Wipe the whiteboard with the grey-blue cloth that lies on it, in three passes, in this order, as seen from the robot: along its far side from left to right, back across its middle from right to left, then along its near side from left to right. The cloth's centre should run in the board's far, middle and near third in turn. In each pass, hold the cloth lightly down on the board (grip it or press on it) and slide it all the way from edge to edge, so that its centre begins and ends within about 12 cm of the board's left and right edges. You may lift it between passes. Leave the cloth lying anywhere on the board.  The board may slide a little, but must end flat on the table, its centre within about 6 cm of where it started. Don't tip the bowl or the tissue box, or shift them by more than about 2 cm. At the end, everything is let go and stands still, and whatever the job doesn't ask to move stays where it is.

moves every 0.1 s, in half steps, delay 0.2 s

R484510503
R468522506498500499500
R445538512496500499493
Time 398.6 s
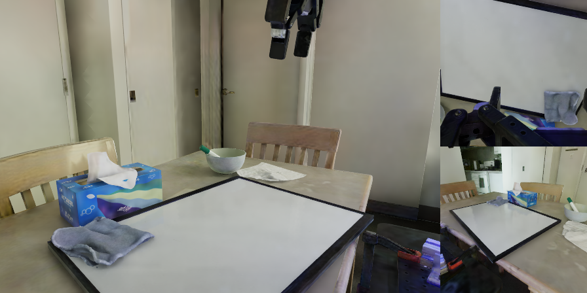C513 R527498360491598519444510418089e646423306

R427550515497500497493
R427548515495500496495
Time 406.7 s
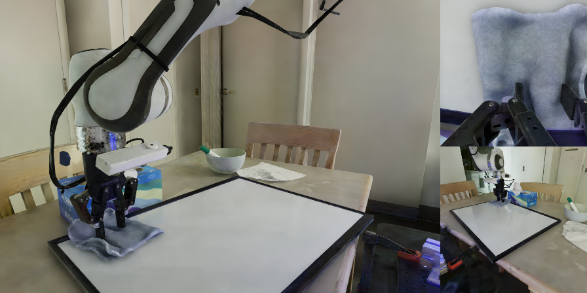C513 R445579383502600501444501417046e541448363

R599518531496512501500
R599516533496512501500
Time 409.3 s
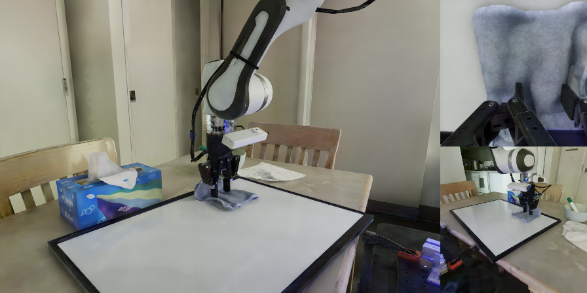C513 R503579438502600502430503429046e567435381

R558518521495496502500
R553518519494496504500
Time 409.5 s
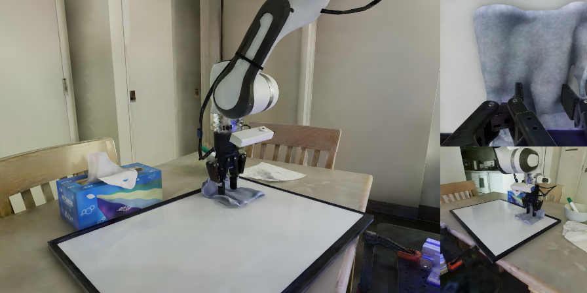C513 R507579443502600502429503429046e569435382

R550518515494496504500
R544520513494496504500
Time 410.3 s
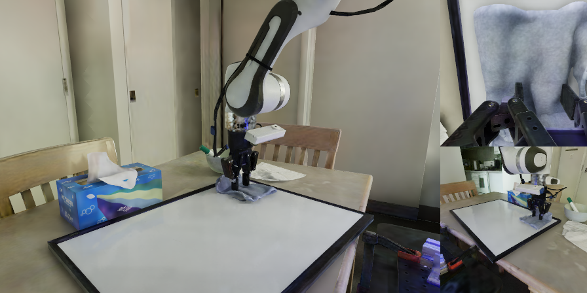C513 R516579450502600502430503429046e573435385

R523530502494498504500
R519530500494498504500
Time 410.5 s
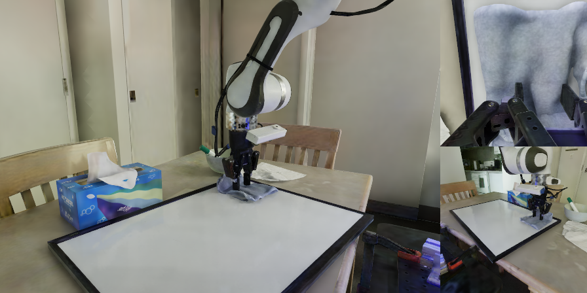C513 R517579451502600502430503429046e573435385

R516530497496498505500
R513530494496498505500
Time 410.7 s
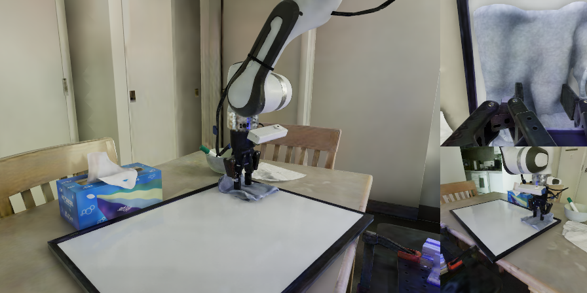C513 R518579451502600502430503429046e574435386

R500500500500500500500
hold
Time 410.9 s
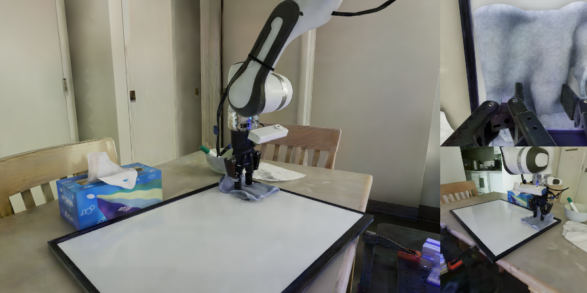C513 R518579451502600502430503429046e574435386

hold
hold
R501502496
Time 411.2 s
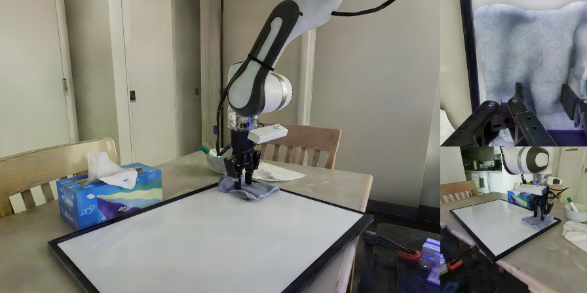C513 R518579452502600502430503429046e573435385

R501502496
R501502496
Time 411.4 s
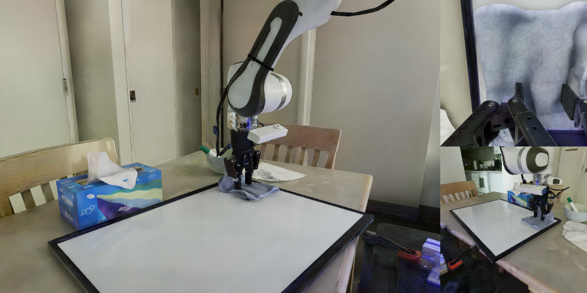C513 R518579452502600502430503429046e573435385

R501502496
R501502496
R501502496
R501502496
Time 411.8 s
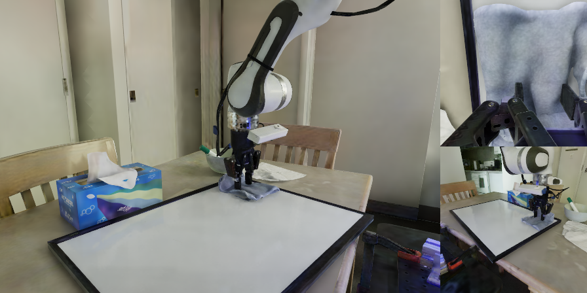C513 R518579452502600502429503429046e573435385

R501502496
R518504479
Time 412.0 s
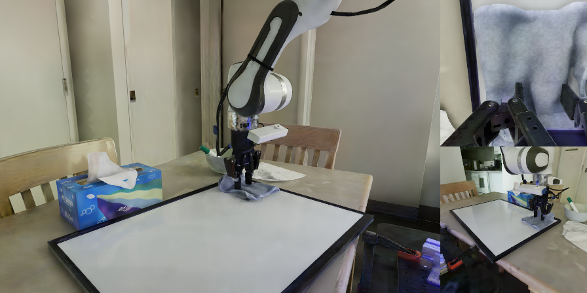C513 R518579452502600502429503430046e573435385

R535510461
R555510441
R572512422
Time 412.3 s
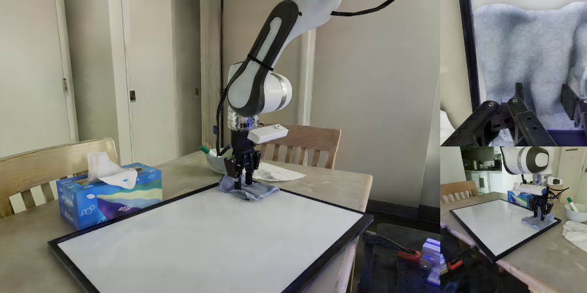C513 R518579452502600502429503430046e573434385

R586512407497496501500
R573512420
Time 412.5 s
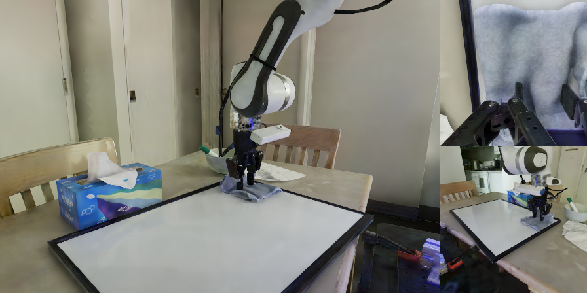C513 R520579450502600503429503430046e574433384

R569510412
R566512404
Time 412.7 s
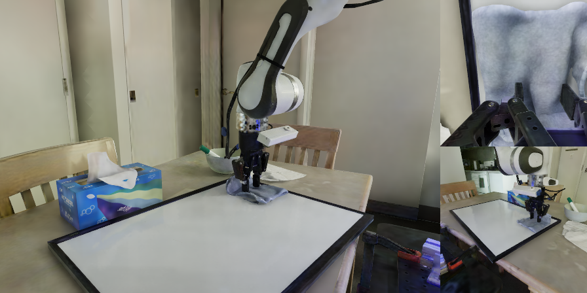C513 R524579446501600503429503429046e575431382

R561510400496498501500
R534510393494498500500
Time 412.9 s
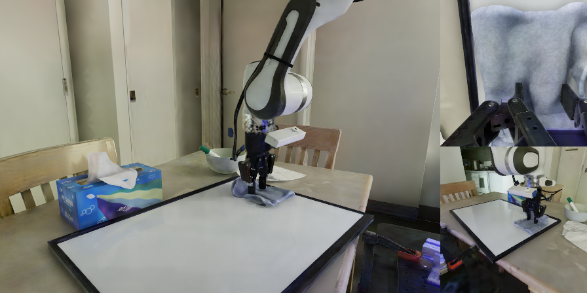C513 R528579441501600503430503429046e577428380

R506510388494498500500
R482510388496498501500
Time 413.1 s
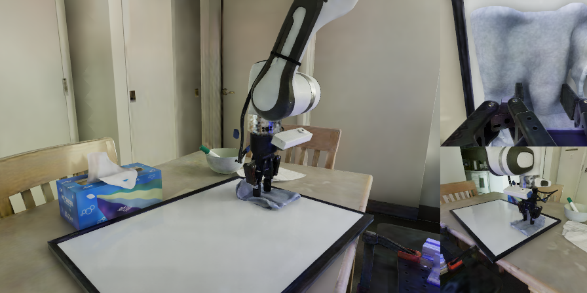C513 R530580438501600503430502429046e578427379

R459510388
R444510389
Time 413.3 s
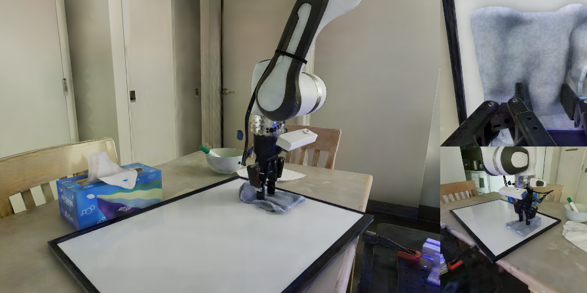C513 R532579431501600502431502428046e578425376

R436508393497502503500
R448510414
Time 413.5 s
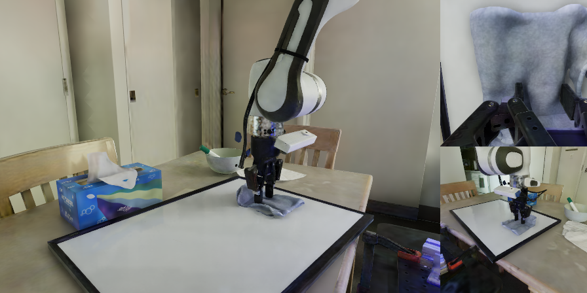C513 R529579425501600501432502427046e577424374

R446508417
R443508416
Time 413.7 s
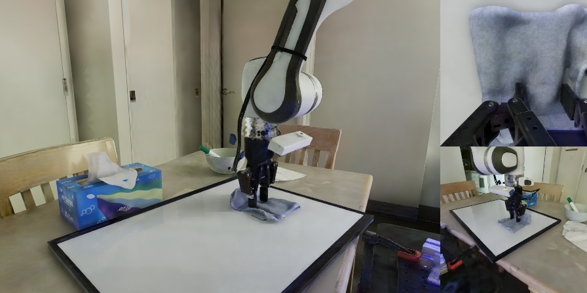C513 R525579420501600501432502427046e575423372

R435508409
R443508421
